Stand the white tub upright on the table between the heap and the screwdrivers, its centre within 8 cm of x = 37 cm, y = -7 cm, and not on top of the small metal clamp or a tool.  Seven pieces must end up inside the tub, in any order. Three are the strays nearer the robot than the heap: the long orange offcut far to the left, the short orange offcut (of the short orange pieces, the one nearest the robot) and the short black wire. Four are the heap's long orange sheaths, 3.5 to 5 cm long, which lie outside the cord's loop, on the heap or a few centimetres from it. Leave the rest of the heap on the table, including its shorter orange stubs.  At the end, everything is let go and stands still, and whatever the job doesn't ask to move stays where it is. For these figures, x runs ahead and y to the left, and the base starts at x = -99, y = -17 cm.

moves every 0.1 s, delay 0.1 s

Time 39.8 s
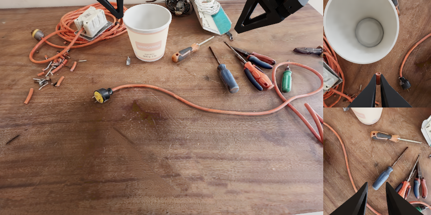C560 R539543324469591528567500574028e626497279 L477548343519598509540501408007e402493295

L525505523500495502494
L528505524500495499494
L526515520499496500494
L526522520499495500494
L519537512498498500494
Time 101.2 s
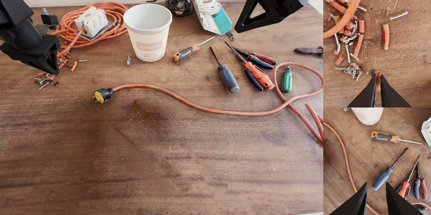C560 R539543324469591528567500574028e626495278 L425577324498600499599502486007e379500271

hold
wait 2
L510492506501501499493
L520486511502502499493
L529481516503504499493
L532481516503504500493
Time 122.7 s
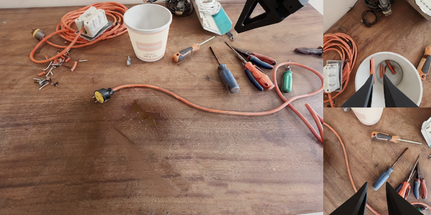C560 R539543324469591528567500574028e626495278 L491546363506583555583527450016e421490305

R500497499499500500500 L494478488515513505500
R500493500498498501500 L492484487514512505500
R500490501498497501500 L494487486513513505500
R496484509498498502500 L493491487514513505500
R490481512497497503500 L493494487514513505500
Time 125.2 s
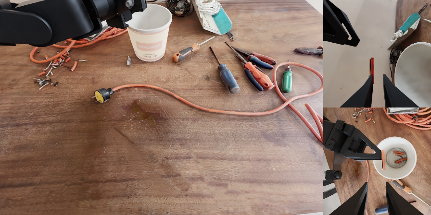C560 R499526353454586479531537588028e578491309 L488538355563507577515597479016e394503291

R490500507 L497493501
R493500506 L498496501
R494500507 L500497500
R492500506
R491501506
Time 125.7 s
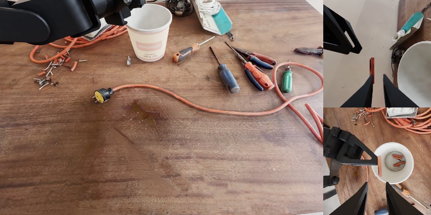C560 R495525356454586479531538587028e573491311 L487536356562506578516597480016e393503290

R494501504
R498501503
R500502502
R501502502
R501502502
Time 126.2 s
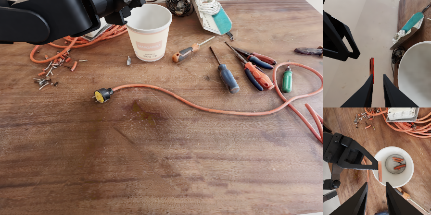C560 R493525357453586479530538587028e570491311 L487536356562506578516597480016e393502290

R500502501
R499502500
hold
hold
hold
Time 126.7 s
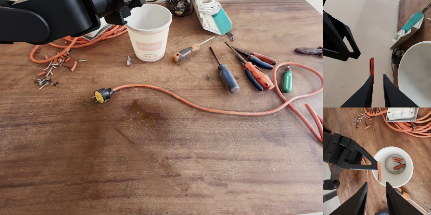C560 R493525357453586479530539587028e570491311 L487536356562506578516597480016e393502290

hold
R500507499
R499513498
R500511497
R500510495
R499508495
R500509495
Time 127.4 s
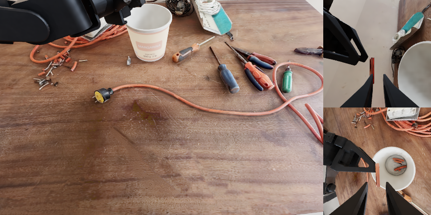C560 R492529357452585478530540587028e570493312 L487536356562506578516597480016e393503290

R502508496
R503506497
R502506497
R501506497
R501507497
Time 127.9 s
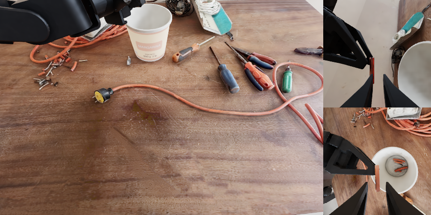C560 R491532356453585478530540587028e570495312 L487536356562506578516597480016e393503290

R500506497e503507501
R501504497
R499500495
R499495496
R500493497
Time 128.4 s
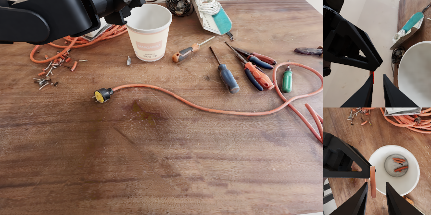C560 R491536356454586477532540586028e570497313 L487536356562506578516597480016e393503290

R500493498
R500493498
R501495499
R501497500
hold
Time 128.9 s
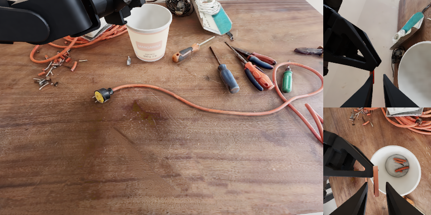C560 R491535355453586477530539587028e571497313 L487536356562506578516597480016e393503290

hold
hold
R500499500500499501471
R500499500500499501471
R501500501500500500485
R500500500500500500494
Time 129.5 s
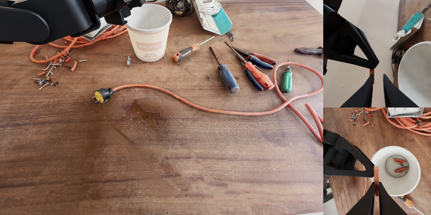C560 R491535355453585478529539587006e571497313 L487536356562505578516597480016e393503290

R500500500500500500494
R500501500499500500494
L499501499
L498501498
L496500497
L494500496
L492501495
R502500502 L492501494
R504500503 L491501493
R505499504 L490500492e489505489
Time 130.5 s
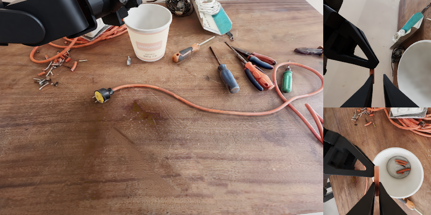C560 R489534354453585476528540588006e570497313 L485536354562505578517596480016e391503289

R507499505 L491501493e489505490
R509501506500503499494 L491501492
R511502507500503499494 L492504491
R512502508500503499494 L490503490
R513502510500504499494 L492503492
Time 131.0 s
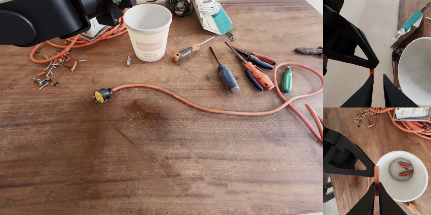C560 R487534352452584475526540588006e569497313 L483535353562506578516597480016e389503286

R515502512501504499494 L493503494
R516502513501505499494 L495503495
R516502513500505499494 L495503495
R517502513500505499494 L495503495
R517502513500505499494 L495503495
R517502513501505499494 L495503495
R517502513501505499494 L495503496
R517502513500505498494 L495503496
R517502513500505498494 L496503496
R517502513500505499494 L496503496
R519502513500505499494 L496503496500506499500
R520501512500505499494 L495503495501512498500
R522501512500505499494 L495504496502513497500
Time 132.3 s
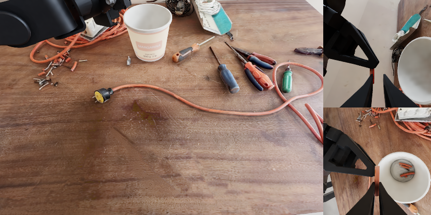C560 R486533351452584475524540588006e570497313 L482535352567504574516597480016e387503284

R525501513500506498493 L496504497502513497500
R526501514500506498493 L495504498502513497500
R526501514501506499493 L493504498502513497500
R520500512501505500494 L492506502501511498500
R506501501500501499494 L495506507501511498500
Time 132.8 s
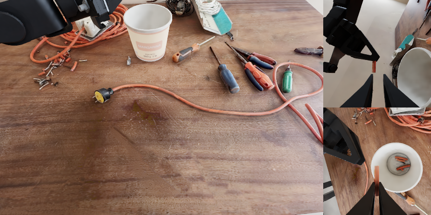C560 R494533354452585477529540587006e574497312 L482535348585497553516597480016e385505282

R501501498500499499494 L496503507502511498500
R502500498 L496504508502511498500
R503500498 L500504507502512497500e505511509
R504500498 L501504507502512498500e507512510
R504499498 L500504506501507499500
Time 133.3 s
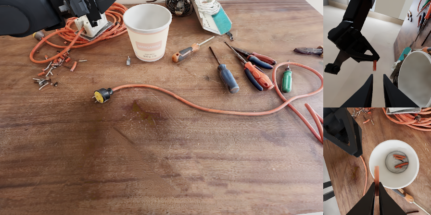C560 R496533355452585477530540587006e575497312 L480535349594490532517597480016e385507283

R501500497 L500503507
R499499497 L502503503
R499499497 L503503501
R499500497 L503503501
R500500498 L503503501
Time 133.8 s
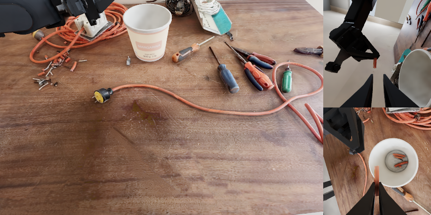C560 R496533354453585477530540587006e576497311 L480535350595490529517597480016e386509284

L503503500
L501501500
hold
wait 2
L493500497
L486500495
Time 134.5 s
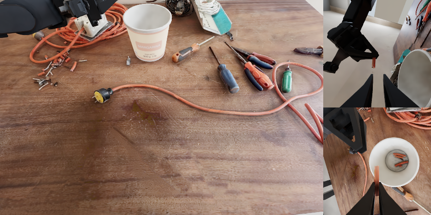C560 R496533354453585477530540587006e576496311 L480536350596490528516597480016e386509284

L479501494
L475501493
R496504502503506495494 L476502491494493499500
R492507504506511490494 L478502491488489498500
R490508501507509487494 L481499484485489496500
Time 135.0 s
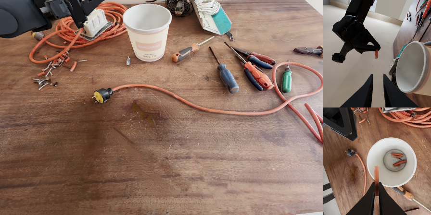C560 R496535355455588482538537585006e575495311 L470536350593491536519595476016e381509278

R487508501507509486494 L484500484485489497500
R483512500506509486494 L484497483487490497500
R482512499506508486494 L484496484487490497500
R485514501506508485494e464481497 L483498484486490497500
R485516502506508485494e460482497 L484498484487490497500
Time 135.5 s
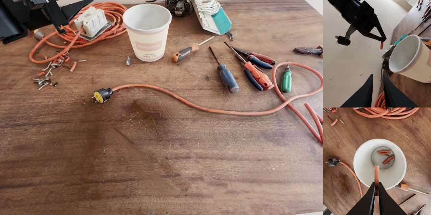C560 R492539358476597499561516577006e567487310 L459538347582499558532584457016e374508265

R487523502504507486494 L484498484487489497500
R488531502503505489494 L484498484486489497500e489501471
R494537503502503494494 L485498484486490497500
R498541502 L485494486488489496500
R500541501 L485501486487489497500
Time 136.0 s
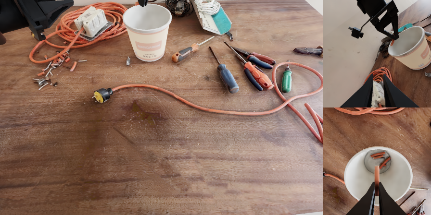C560 R487551359493599508570499572006e554485310 L449539343566513574547569445016e369507252

R499539499 L486499485488490496500
R498532499 L486498487489489497500
R499528498 L487500488488489497500
R498523498e493509502 L490503489488490496500
R497520497e493507502 L490504490489489497500
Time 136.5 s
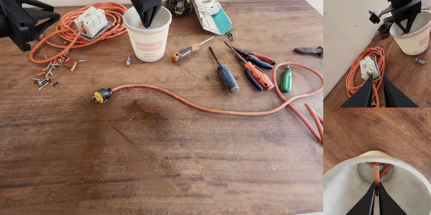C560 R488565360493599508571500571006e553493313 L439544339549532581563551442016e367507245

R497513497499499499514 L491508491488489497500
R494508496499499500512 L494509491488490497500
R495506497499500500509 L496512493487489497500
R495506497 L499514493487489497500
R495491498 L505516493488491497500
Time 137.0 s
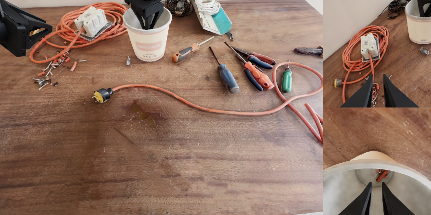C560 R489568360493599507571499571016e552493313 L431551338530550581580534450016e367507244

R495475498 L509518493487493497500
R495474500 L509514493491497498500
R496465503503500502500 L507514494492497499500
R497462500 L503518493490494498500
R497457498 L506519493489495498500
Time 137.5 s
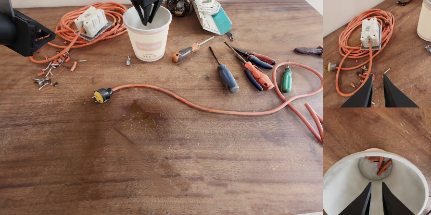C560 R489560359495600507571499571016e553489312 L430557338520562576588523459016e368507249

R498468500 L507514493492498499500
R508475495502500503500 L505516494491495499500e503506511
R517477487502500503500 L501522494486490498500e504507516
R515482488501499503500 L507515496491495497500
R514484486503498504500 L505509501493495498500
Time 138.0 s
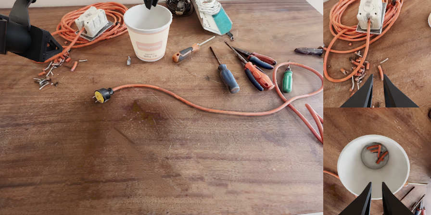C560 R494548356494599508571499570016e560481308 L430565337513574566593513467016e370509256

R519492481503499505500 L498516501488489497500
R528495474503498504500 L500521504486488497500
R528493475504498505500 L500521506486488498500
R526493474504498504500 L500520508486488498500
R526495474503498504500 L500519509486488497500
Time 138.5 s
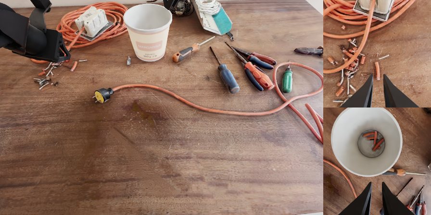C560 R506546348487598514572499570016e578478304 L430574338505587549599503484016e374510266

R525494475504498504500 L499511507492493498500
R527493477505498504500e543507484 L498503504498498500500
R526493476505498504500e544509482 L498500499
R525495475503499506500 L498500499
R514501483501498503500 L498500498
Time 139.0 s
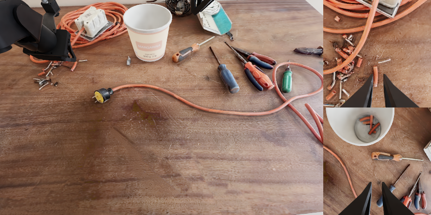C560 R520543338481596521571499570016e597479296 L431578340503591541600500492016e377511272

R513498487502498503500 L497500498
R513496488504499503500 L498500499
R518496486503500503500 L498500499
R509496491502499502500
R506494494503499502500
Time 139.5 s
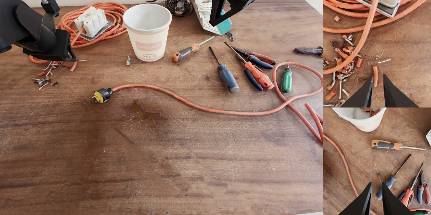C560 R529545331477595522571501570016e609481289 L431578340503591541600500492016e377511272

R507493495504499502500
R509493495503500502500
R507494496
R505495496
R505495497503500501500
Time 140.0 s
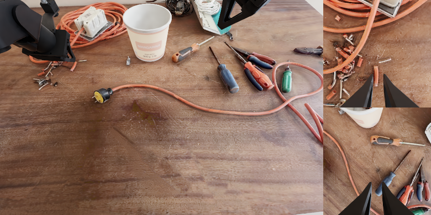C560 R532545328475594524571501571016e613482286 L430578340503591541600500492016e377511271

R506495497503500502500
R506495496e511506493
R504495499
R499495500
hold
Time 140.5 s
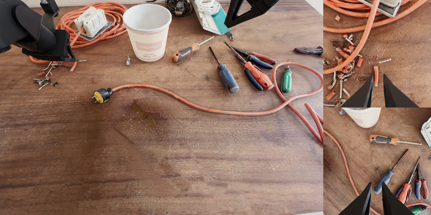C560 R535543327474593527571500571016e617483283 L430578340503591541600500492016e377511271

hold
hold
hold
hold
hold
hold
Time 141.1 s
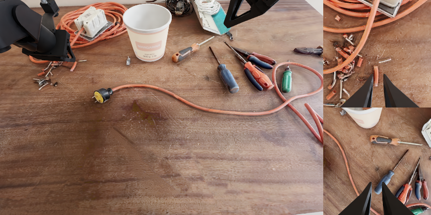C560 R534543327473592527571500571016e617483283 L430578340503591541600500492016e377511271

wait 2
L500503501
L499505502
L498508503
L497511503
L497512503
L498509502
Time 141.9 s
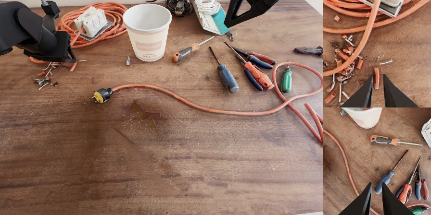C560 R534543327473592527571500571016e617484283 L430580340503591541600500492016e377512272

L499506501
L500505501
L500505501
L500505501
L500504500
L501504500
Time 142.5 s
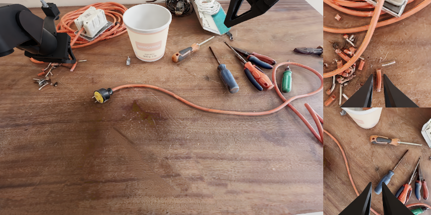C560 R534543327473592527571500571016e617484283 L429581341503591541600500493016e377512272

L502502500
hold
hold
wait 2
L500502501
L501504503
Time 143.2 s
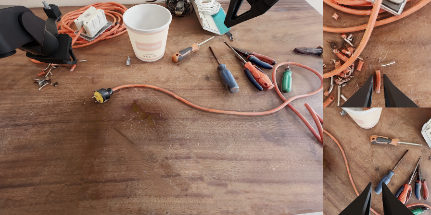C560 R534543327473592527571500571016e617484283 L430581341503591541600500492016e377513272

L501505503
L501504502
L500503501
L500503502
L501504502
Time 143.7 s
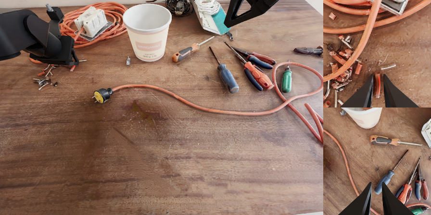C560 R534543327473592527571500571016e617484283 L430583342503591541600500492016e378513273

L501504501
L500504500
L500500500
hold
hold
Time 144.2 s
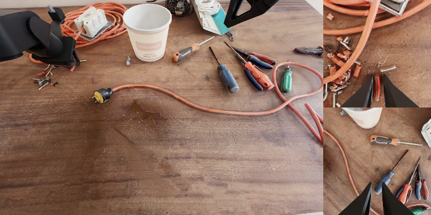C560 R534543327473592527571500571016e617484283 L430584342503591541600500492016e378514274

hold
L500501500
L500502501
L500502500500500500483
L500502500500500500483
L498502500500499500493
L498502500500499500493
L498502500500499500493
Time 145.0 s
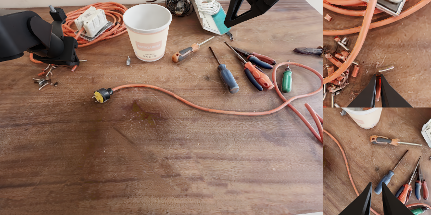C560 R534543327473592527571500571016e617484283 L431584342504591541600500491007e378514274

L498483499
L498465499
L500467502
L502477504504501499493
L502491499
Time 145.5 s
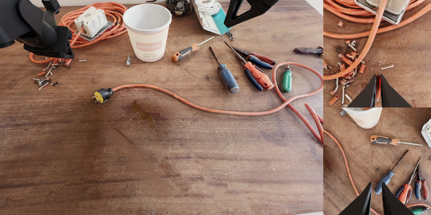C560 R534543327473592527571500571016e617484283 L430578343502592540600501493007e378511273

L502492498
L502492498
L502492498
L502494499
L502494501
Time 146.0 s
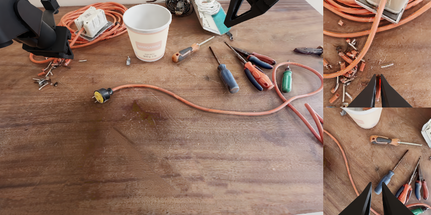C560 R534543327473592527571500571016e617484283 L430578342502592540600501493007e378511273

L501494501
L501495501
L501498500
hold
hold
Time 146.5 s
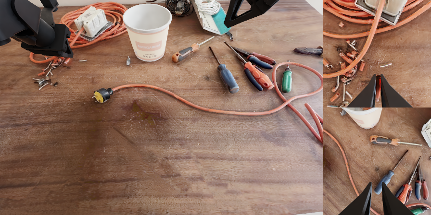C560 R534543327473592527571500571016e617484283 L430576342503591540600500492007e378510273

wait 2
L512489504499500500493
L525479508498500500493
L543466516499502500493
L550463518498503500493
L547463519498502501493
L540464520498500501493
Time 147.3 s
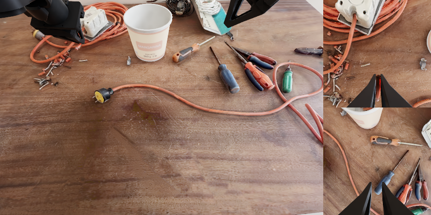C560 R534543327473592527571500571016e617484283 L445564345503594535600500491007e386504283

L534470520e530486527
L530476519499498500493e528489523
L529484517
L530485517499499501493
L532488516498500500493
